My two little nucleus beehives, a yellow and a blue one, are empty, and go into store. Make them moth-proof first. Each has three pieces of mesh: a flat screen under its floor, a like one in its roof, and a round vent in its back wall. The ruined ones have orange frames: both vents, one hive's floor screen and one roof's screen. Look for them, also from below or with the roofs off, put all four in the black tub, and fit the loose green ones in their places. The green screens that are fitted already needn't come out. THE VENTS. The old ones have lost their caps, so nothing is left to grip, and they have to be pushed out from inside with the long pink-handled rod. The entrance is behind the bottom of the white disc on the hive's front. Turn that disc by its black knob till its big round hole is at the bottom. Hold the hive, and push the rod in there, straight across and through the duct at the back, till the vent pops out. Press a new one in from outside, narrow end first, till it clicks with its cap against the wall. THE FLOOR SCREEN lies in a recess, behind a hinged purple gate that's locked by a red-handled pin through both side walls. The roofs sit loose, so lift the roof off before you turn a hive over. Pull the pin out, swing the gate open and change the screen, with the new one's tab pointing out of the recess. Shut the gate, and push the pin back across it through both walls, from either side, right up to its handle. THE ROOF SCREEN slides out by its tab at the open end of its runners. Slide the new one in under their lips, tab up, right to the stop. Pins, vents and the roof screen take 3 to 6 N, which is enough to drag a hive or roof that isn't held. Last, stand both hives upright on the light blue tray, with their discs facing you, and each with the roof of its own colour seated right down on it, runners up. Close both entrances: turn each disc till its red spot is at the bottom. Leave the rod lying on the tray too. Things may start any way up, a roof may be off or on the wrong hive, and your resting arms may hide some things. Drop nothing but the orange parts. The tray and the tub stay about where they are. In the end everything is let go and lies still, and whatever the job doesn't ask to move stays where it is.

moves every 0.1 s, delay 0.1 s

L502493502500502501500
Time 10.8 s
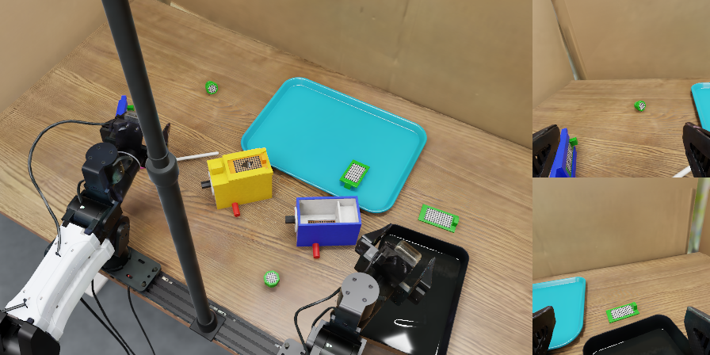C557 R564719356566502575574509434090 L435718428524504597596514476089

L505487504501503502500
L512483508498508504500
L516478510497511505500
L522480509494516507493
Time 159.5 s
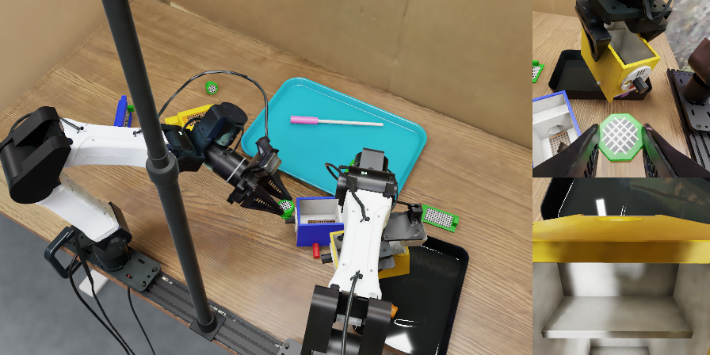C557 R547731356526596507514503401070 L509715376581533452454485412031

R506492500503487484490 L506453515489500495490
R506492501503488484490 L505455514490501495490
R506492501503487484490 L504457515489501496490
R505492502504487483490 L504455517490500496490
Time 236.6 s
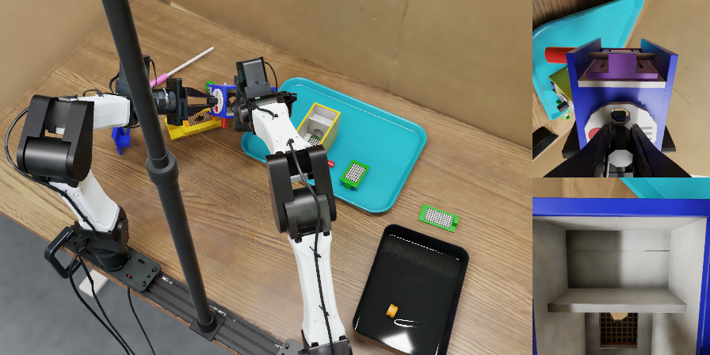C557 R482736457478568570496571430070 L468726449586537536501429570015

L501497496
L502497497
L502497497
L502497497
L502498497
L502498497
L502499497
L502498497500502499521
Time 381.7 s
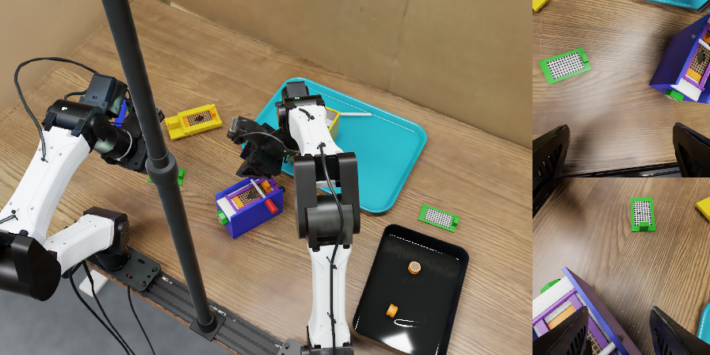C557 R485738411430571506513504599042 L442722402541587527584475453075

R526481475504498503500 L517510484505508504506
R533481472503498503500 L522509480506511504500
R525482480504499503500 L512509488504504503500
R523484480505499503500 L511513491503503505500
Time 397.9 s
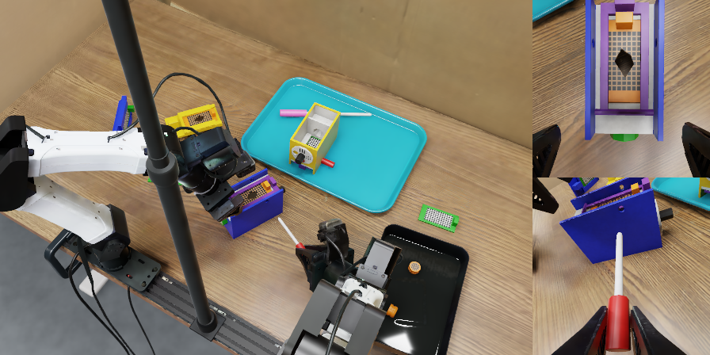C557 R515750367439542567579534550015 L478738394532592523555502417088

L536467520489502513500
L529477515492503507500
L529483515492503507500
L528483516490503511500
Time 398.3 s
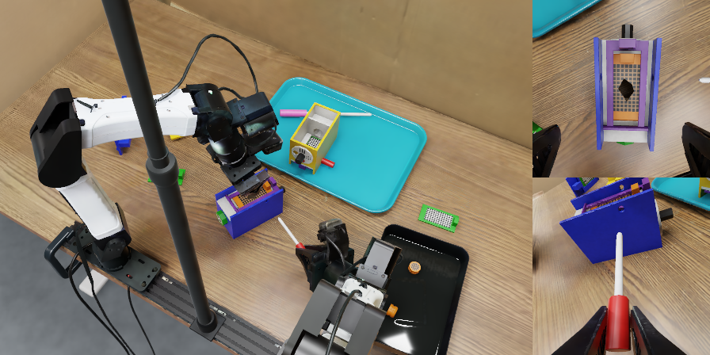C557 R515750367439542567579534550015 L487730399515598513555502417088

L536488521489502513475
L533495520490502511475
L526498515492502507489
L519501511494502505487
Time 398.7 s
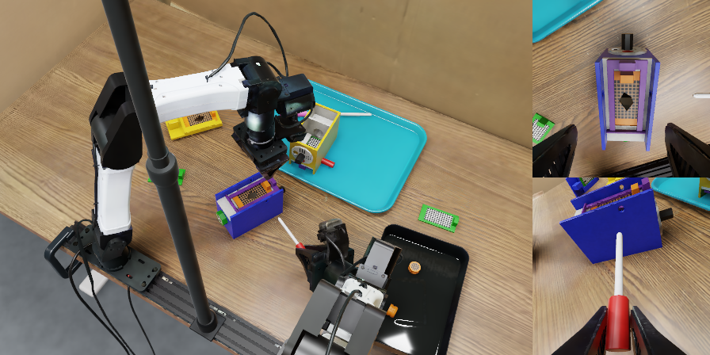C557 R515750367439542567579534550015 L496728405497600501555502416064

L515502508495502503487
L512504507495501502494
L510504506496501502500
L508504506496501502500
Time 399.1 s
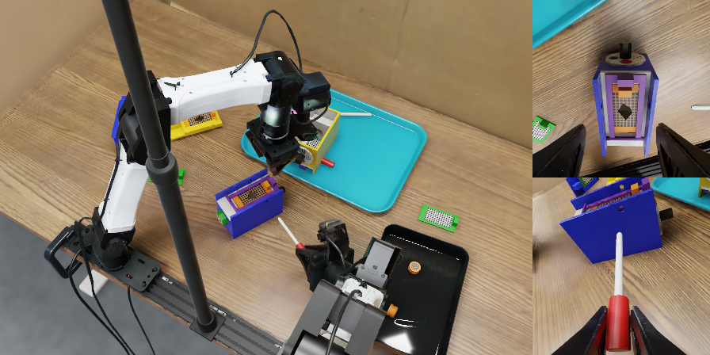C557 R515750367439542567579534550015 L500731408490599496554502416052

L507501504
L505502504
L503503503498501500500
L503505503
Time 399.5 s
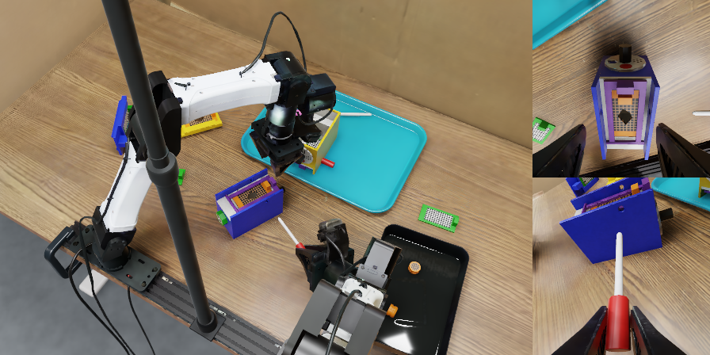C557 R515750367439542567579534550015 L501732408488599494554502416052

L503504503498501501500
L502502502
L503500502
L503498503
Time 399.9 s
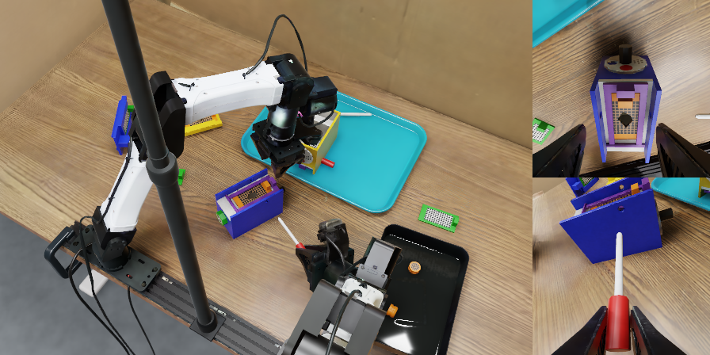C557 R515750367439543567579534550015 L501734408486599493554502416052

L503497503
L503497502
L502498502
hold
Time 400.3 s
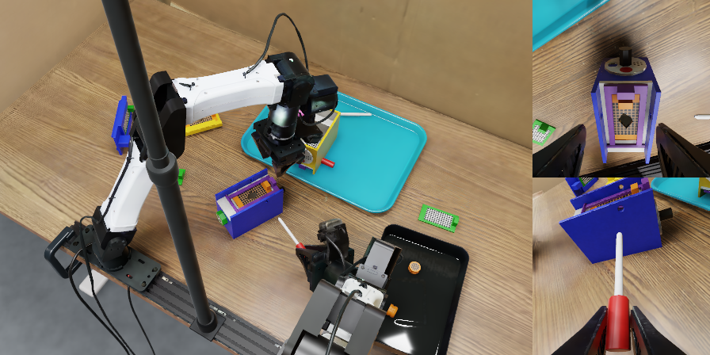C557 R515750367439543567579534550015 L502733409487599493553501415052

hold
hold
hold
hold
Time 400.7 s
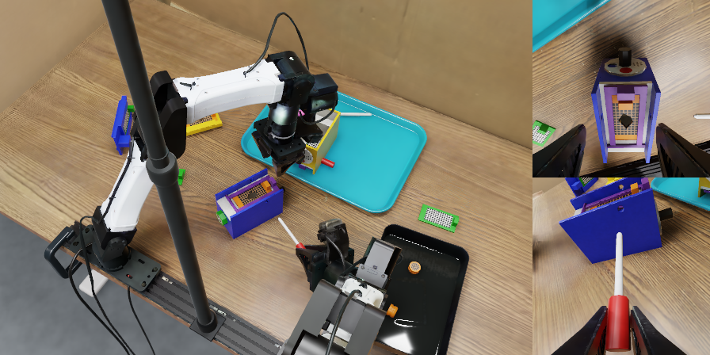C557 R515750367439543567579534550015 L502733409487599493553501415052

L500506496500500500495
L500513492499501500495
L498519491499501502495
L496521491499501502495
L496520493500500502495
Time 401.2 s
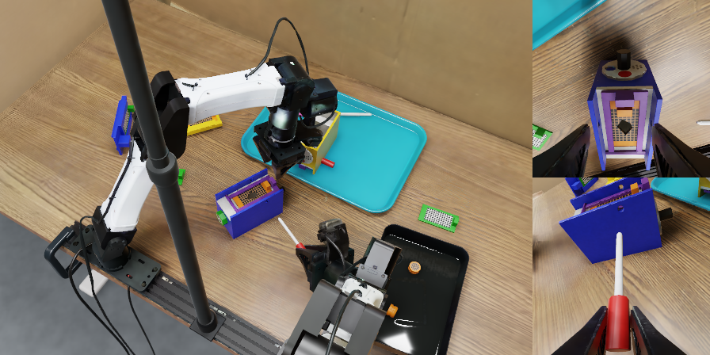C557 R515750367439543567579534550015 L502738409487599492553500415043

L495519493500500502495
L496516494500500502495
L496514494500500501495
L496512494500500501495
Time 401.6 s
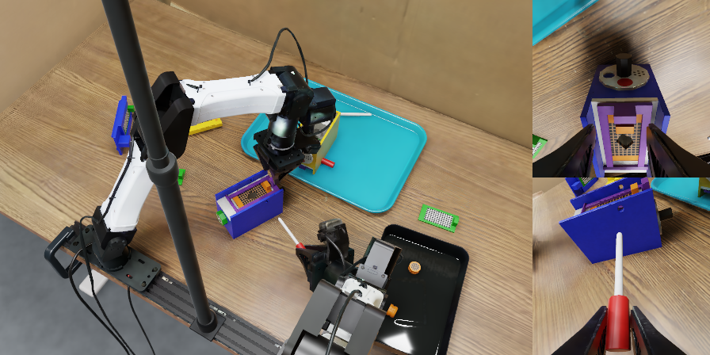C557 R515750367439543567579534550015 L501743408487599492553500415036

L495512493500500502495
L496510494500500501495
L496508494
L498506495
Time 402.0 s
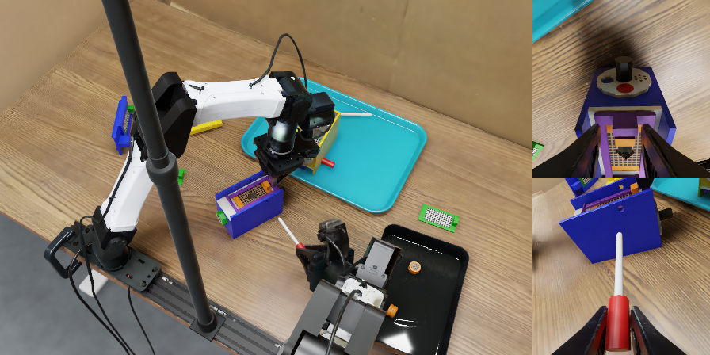C557 R515750367439543567579534550015 L501746408486599491553500415030

L500504496
L500504496
L500504496
L500504496
L500504496
L500504496
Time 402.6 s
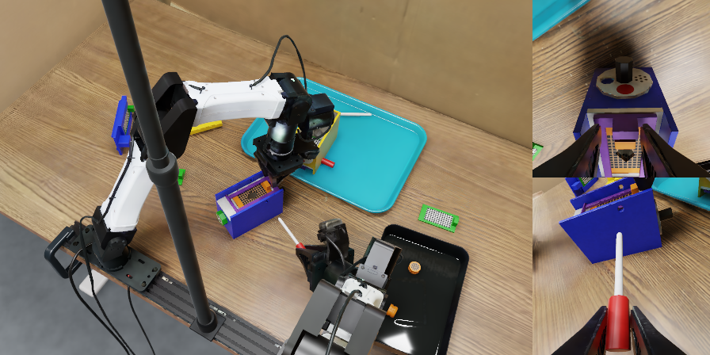C557 R515750367439543567579534550015 L501746408487599491553500415029

L499504496
L498503496
L499502496
L500501498
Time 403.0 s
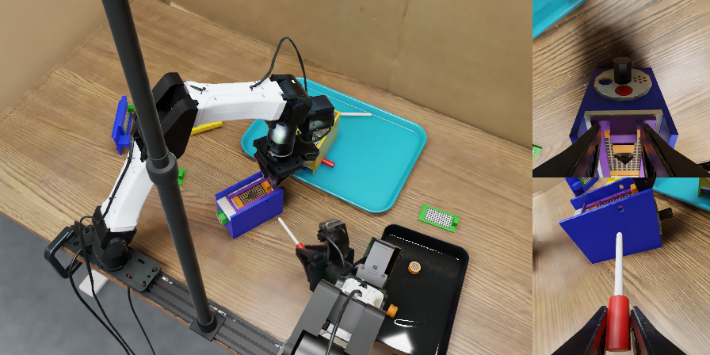C557 R515750367439543567579534550015 L501747407486599491553500415029

hold
hold
L500499500501500499495
L500499500501500499495
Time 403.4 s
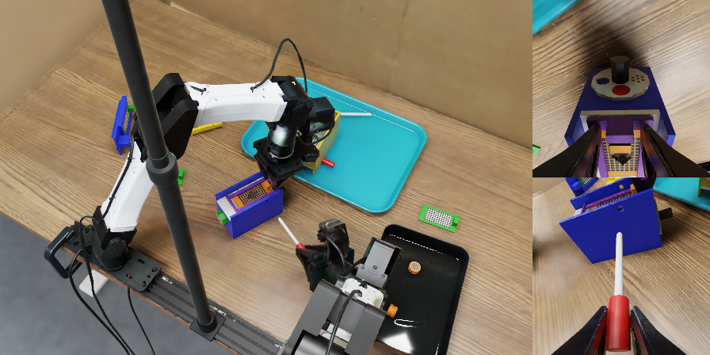C557 R515750367439543567579534550015 L501747407486599491553500415028

L499498500500500499495
L500498499500500499495
L500498499500500499495
L500499499500500499495
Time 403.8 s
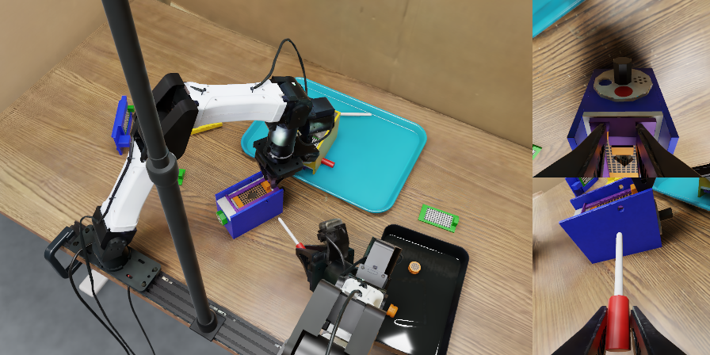C557 R515750367439543567579534550015 L501747407486599492553501415021

L500499499500500499495
L499499500500500500495
L499499500500500500495
L499499500500500500495
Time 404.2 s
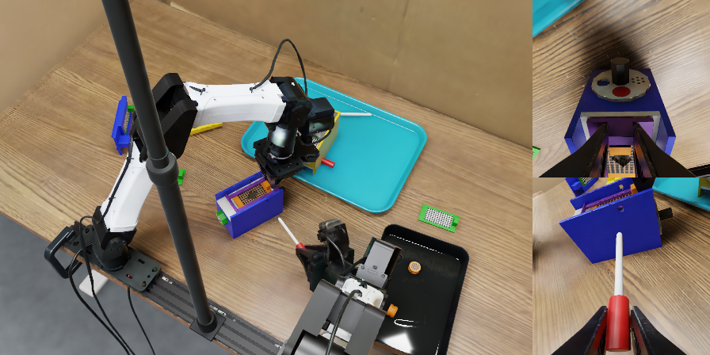C557 R515750367439543567579534550015 L501747407486599492553501415018

L499499500500500500509
hold
L501492501
L503485502500500499500
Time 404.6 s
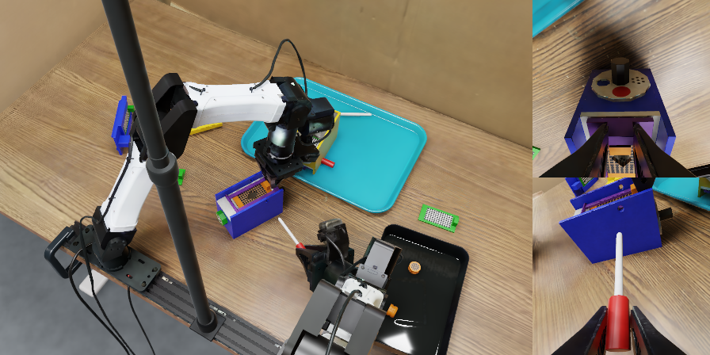C557 R515750367439543567579534550015 L501747407486599492553501415018

L503481502
L505477503502500497500
L503471502502500496500
L501465501503500496500
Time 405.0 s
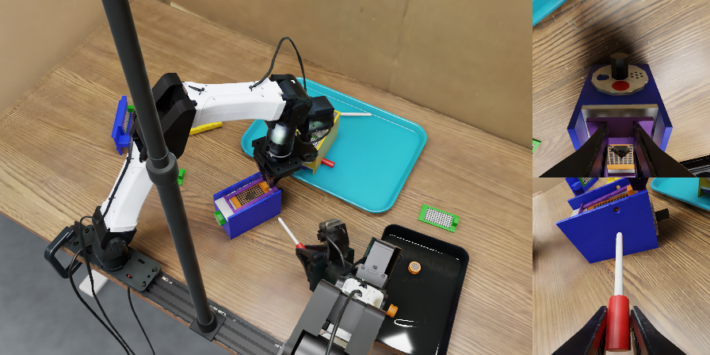C557 R515750367439543567579534550015 L500745406484598490553500415018

L493464497503500497500
L487466493502500497500
L488468496506500494500
L489471499510501491500
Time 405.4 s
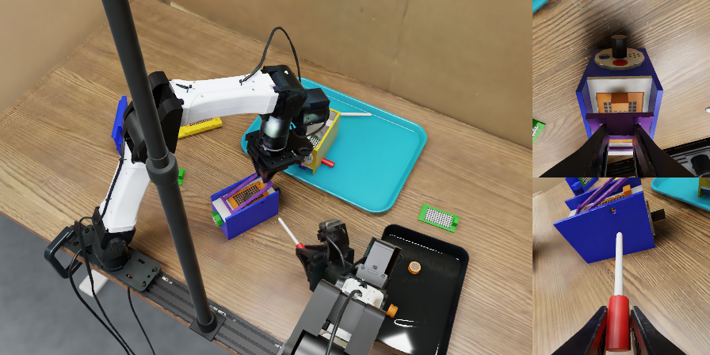C557 R515750367439543567579534550015 L495736404485598491553500415018

L489474498513501487500
L488476497514500484500
L486478496515500482500
L485480496516499481500
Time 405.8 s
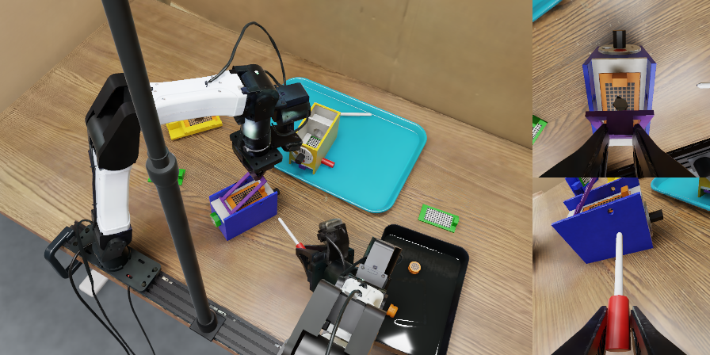C557 R515750367439543567579534550015 L492731401500600500553500415018

L484483495516499481500
L484485495516499481500
L484488495515499482500
L483490495515498482500
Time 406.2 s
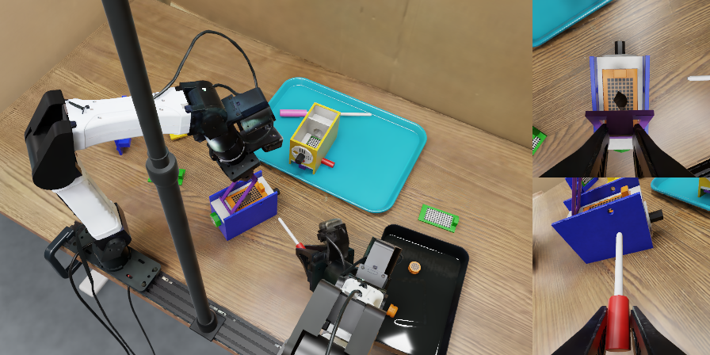C557 R515750367439543567579534550015 L486726398528594518552501415018

L484492496514498482500
L484494496514498483500
L489496499509497490500
L490498499508497492500
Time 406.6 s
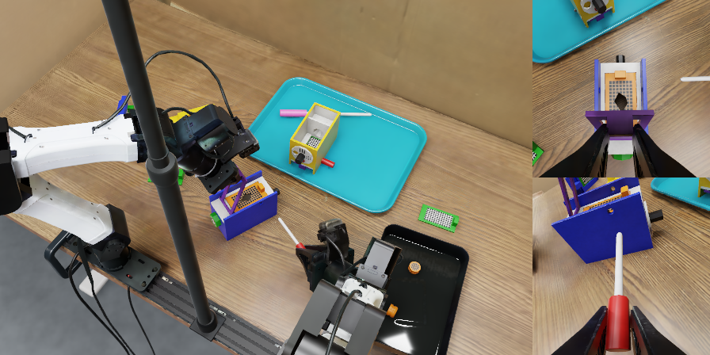C557 R515750367439543567579534550015 L481724395547583529552501415018

L492498500509497491500
L491498499509498491500
L491499499507498492500
L493500499506498493500
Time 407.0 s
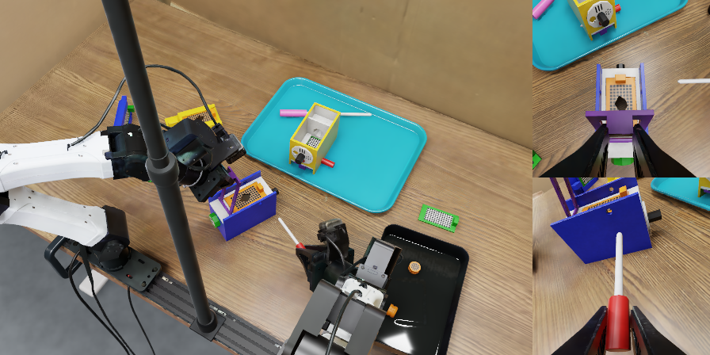C557 R515750367439543567579534550015 L479724393556574536552501415018

L494501498505498493500
L496501499504498496500
L497501498502499497500
L498501497502500497500
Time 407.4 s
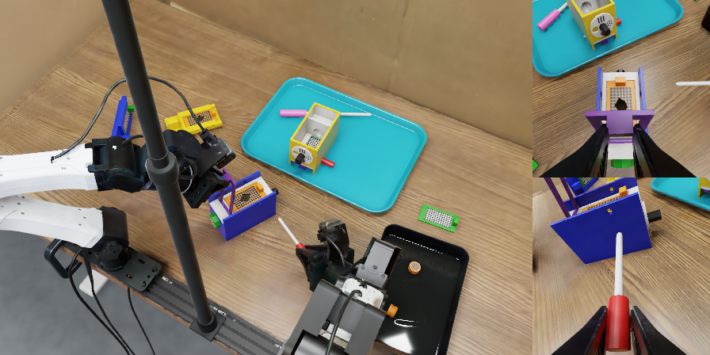C557 R515750367439543567579534550015 L477724392562568539553501415018

L500501498
hold
hold
hold
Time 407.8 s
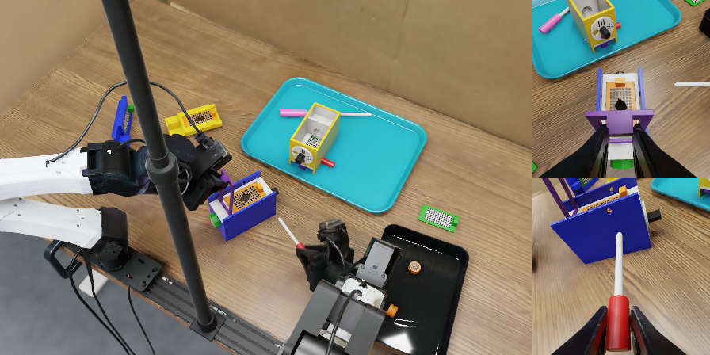C557 R515750367439543567579534550015 L476724392564566540553501415018

L502500500500500500515
L501500500500500500515
L501499500500500500508
L501498501
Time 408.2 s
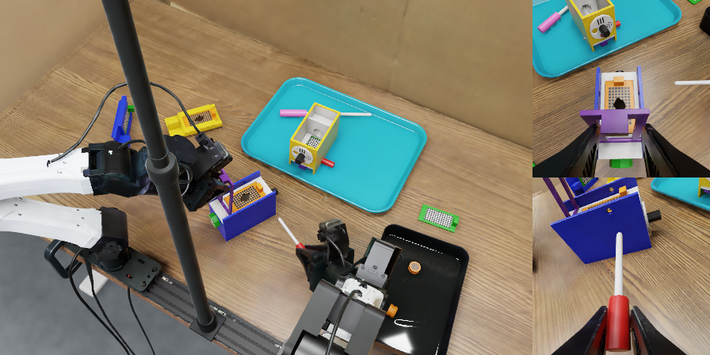C557 R515750367439543567579534550015 L477724392563567540553501415032

L501497501
L501497501
L501497501
L501497501
L501497501
L500497501
L500497501
L501497501
L501498500
L501497500
L500497500
L500498501
L500498501
L500498500
L501498500
L500498500
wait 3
L499492499
L498484499500500499500
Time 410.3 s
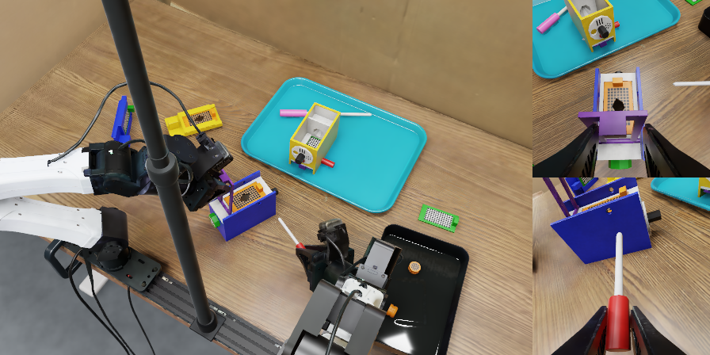C557 R515750367439543567579534550015 L477724391564566539552501415033

L495481497
L492484496499499500500
L494489498496500507500
L499490502494501511500
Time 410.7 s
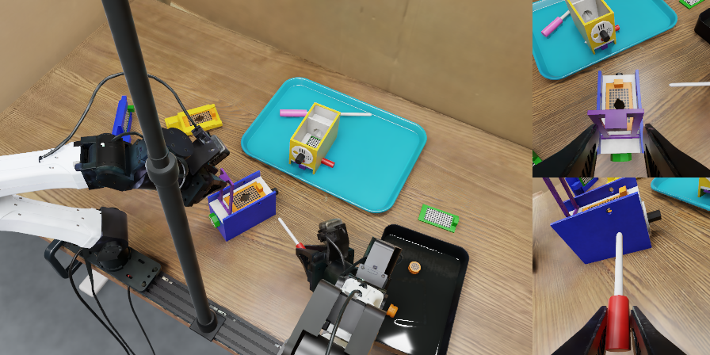C557 R515750367439543567579534550015 L475718391563567539552501415033

L510490507491501514500
L515494511488501517500
L520497512486502519507
L523499513485502519507
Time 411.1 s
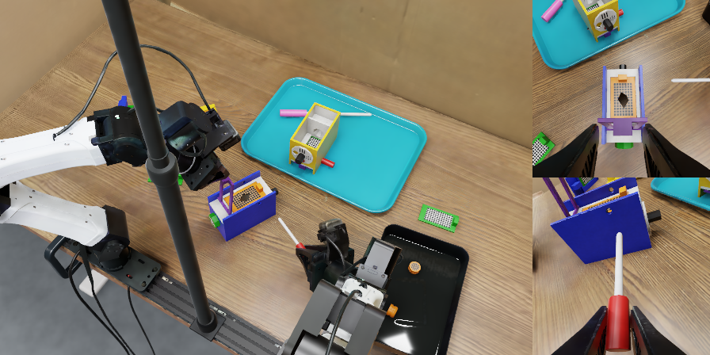C557 R515750367439543567579534550015 L478714394549581532553501415035

L524504513485502518506
L524506514485502517500
L522512515485501518505
L521515516486499519500
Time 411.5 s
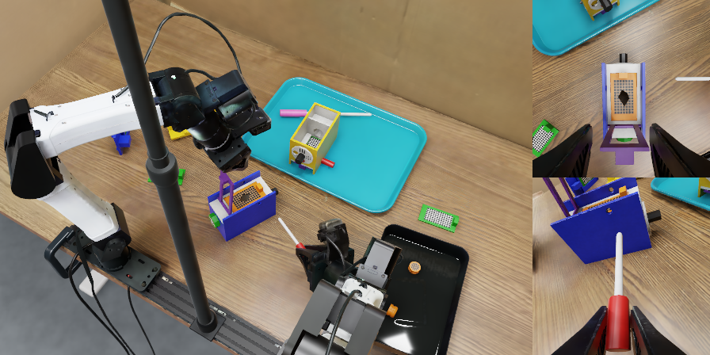C557 R515750367439543567579534550015 L486714400526595516554500416044

L520521514487500518505
L520526512489500517500
L517529509491500513500
L514529508494500508500
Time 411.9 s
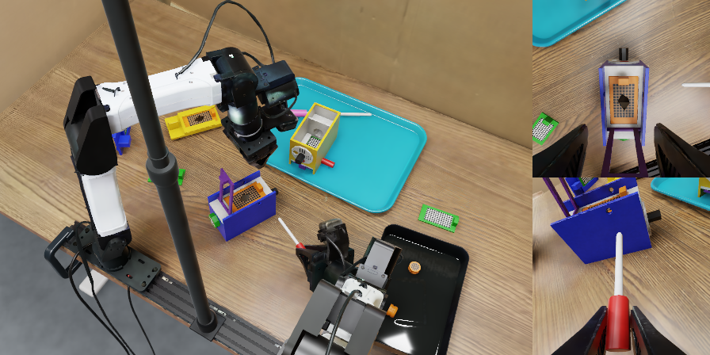C557 R515750367439543567579534550015 L494721404507600505555500416049

L508524506496500505500
L502521503497500504500
L497519501497500504500
L493520499497500505500
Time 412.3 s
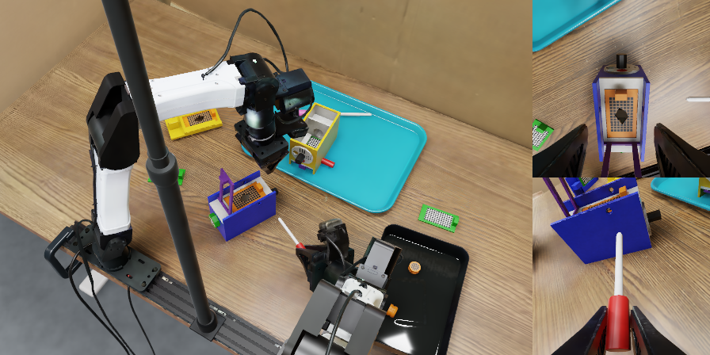C557 R515750367439543567579534550015 L497726406504600503555500416049

L490522498496500506500
L489524497496500507500
L489523497496500506500
L489522497496500506500
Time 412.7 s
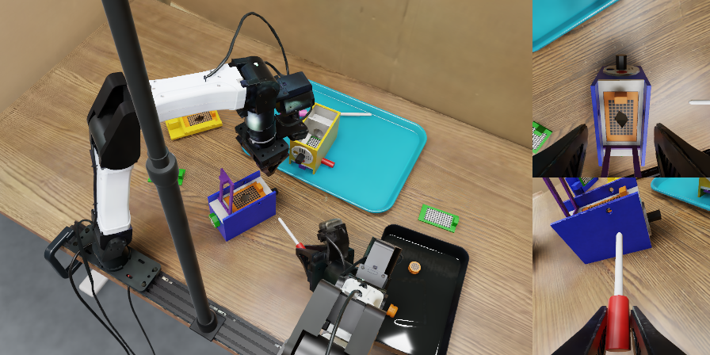C557 R515750367439543567579534550015 L497729405503600503555500416049

L490521498496500506500
L491521498497500505500
L491520499497500505500
L490517498497500505500
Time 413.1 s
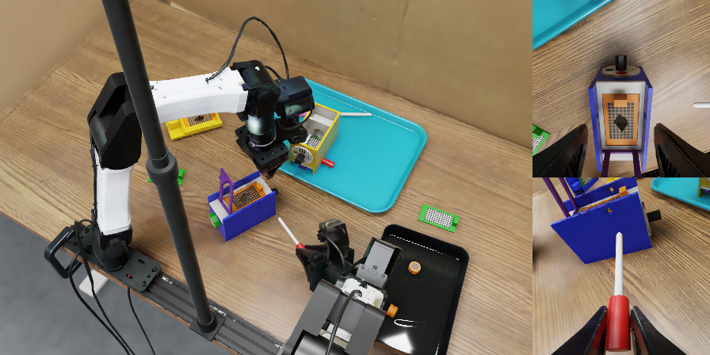C557 R515750367439543567579534550015 L496731405502600502554500416049

L491514498497500505500
L491514498497500505500
L491514498497500505500
L491514498497500505500
L493511499497500504500
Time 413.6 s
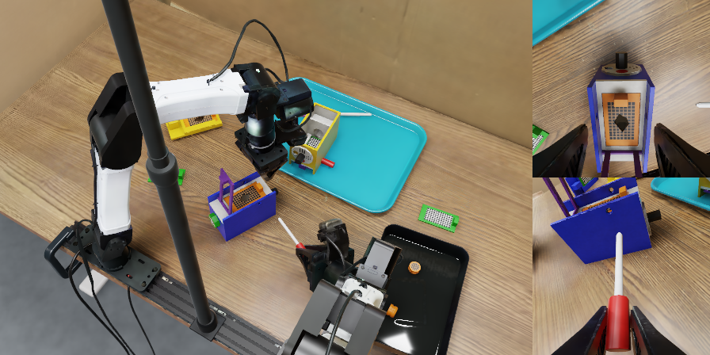C557 R515750367439543567579534550015 L496733405501600501554501416049

L496507500
L498503499
L498501499
hold
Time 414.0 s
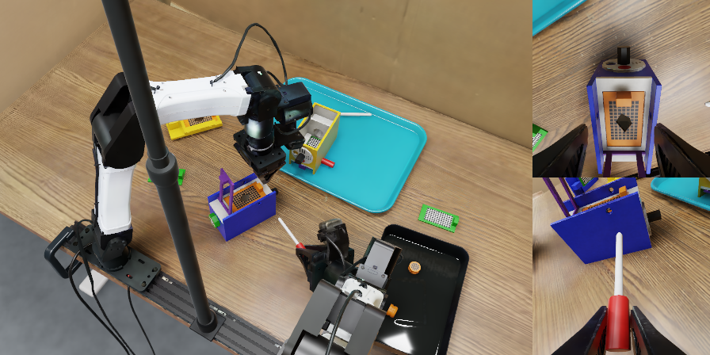C557 R515750367439543567579534550015 L494735405498600499554500416049

hold
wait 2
L501503498501500500495
L502506495501501500495
L502512496501502499491
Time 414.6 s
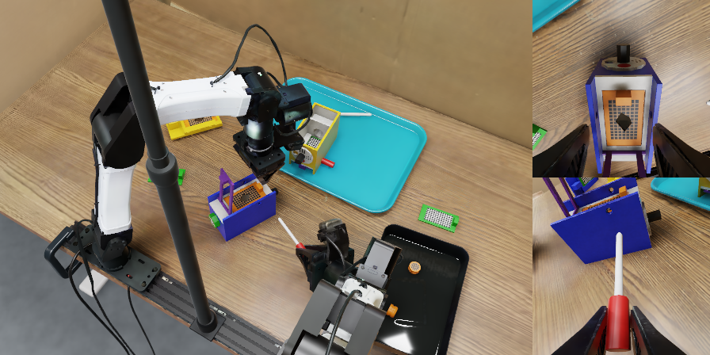C557 R515750367439543567579534550015 L494736405498600499554500416045

L502516497501501499493
L501518497501501500490
L501516497501501500493
L501514498
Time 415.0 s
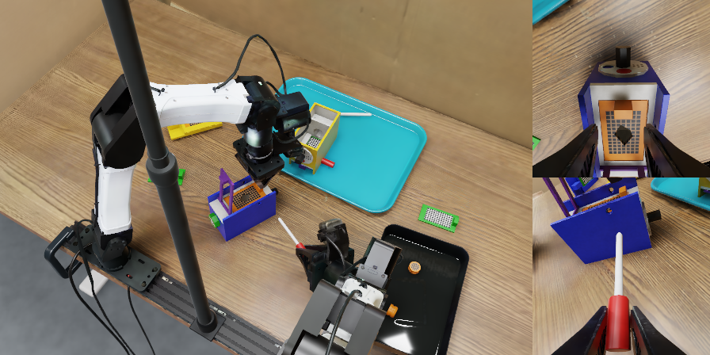C557 R515750367439543567579534550015 L494742404499600499554500416031

L501510498
L502509498
L503509498
L502510499
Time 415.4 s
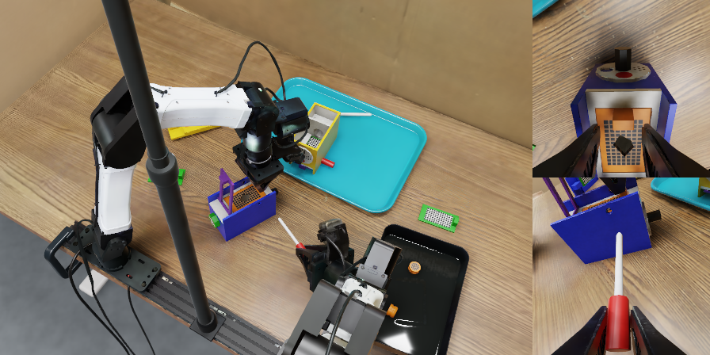C557 R515750367439543567579534550015 L494745404499600499554500416031

L502509498
L502508498
L502508499
L502506499
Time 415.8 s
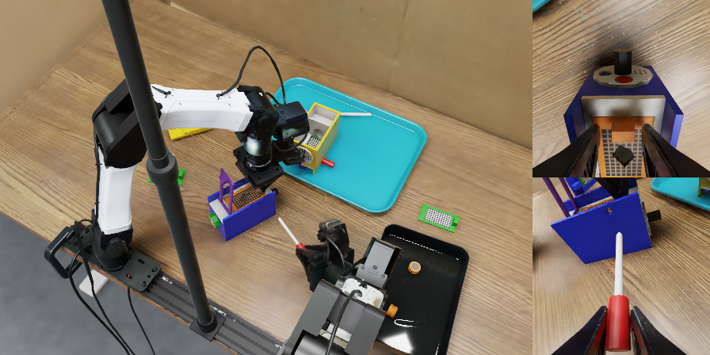C557 R515750367439543567579534550015 L494748404499600499554500416031

L502503499
L502501499
L503501499
L503501499
L503501499
L502501498
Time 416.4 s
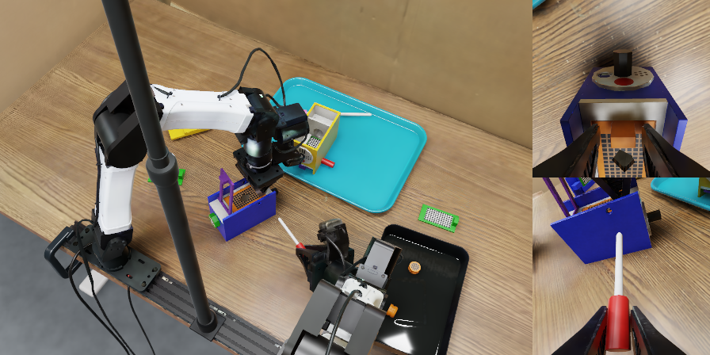C557 R515750367439543567579534550015 L494749404498600499554500416031

L502500498
L502500498
hold
hold
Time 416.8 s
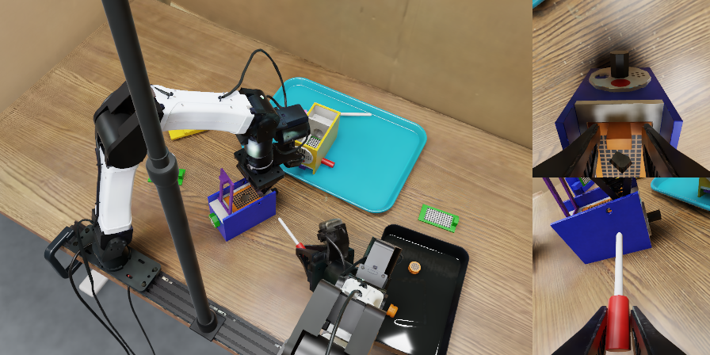C557 R515750367439543567579534550015 L494749404499600499554500416031

L500500500500500500468
L500500500500500500468
L500500500500500500485
L501500500500500500485
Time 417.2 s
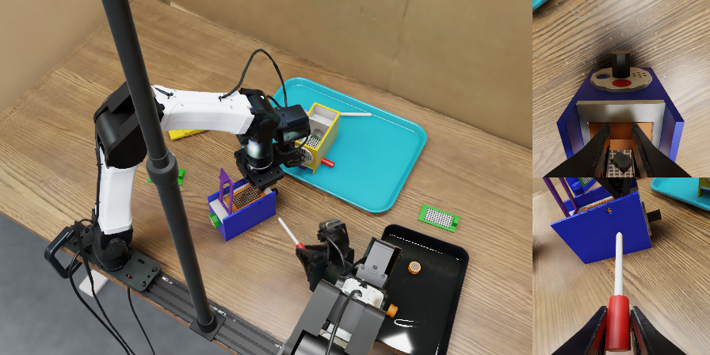C557 R515750367439543567579534550015 L494749404498600500553501415015

L501500499500500500485
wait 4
R505498497500502499490 L503493501500500499490
R510497495499503499490 L506487503501500498490
R522491491498507498490 L506483507501499498490
R532485489499509496490 L506479512501497497490
R540479491502509492490 L508477513501497497490
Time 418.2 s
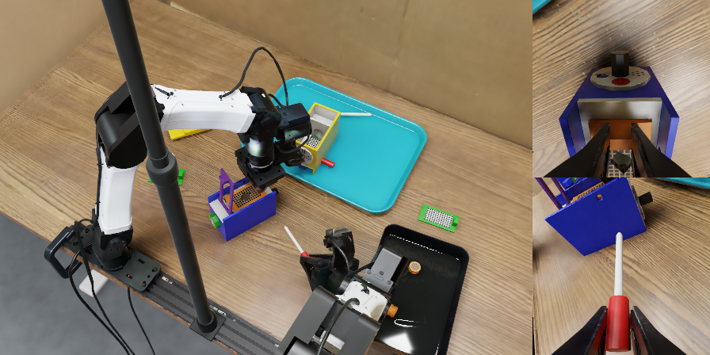C557 R518751362443547567581543539015 L495747404498600500553501415015

R543479492503508489490 L509477512500498497490
R541483492502506489490 L510478511500498497490
R541483490501506488490 L513478511499495497490
R542484488500506489490 L516477510497493496490
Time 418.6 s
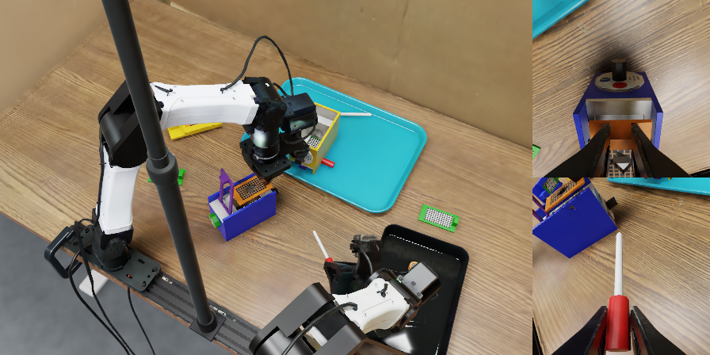C557 R532746356455553572587545521015 L498741406499600500553500415015

R540484488500506489490 L517478510497492495490
R541485487499506489490 L519479506494490493490
R541485485498506489490 L522480504492489492490
R540486485497506490490 L523481502491489492490
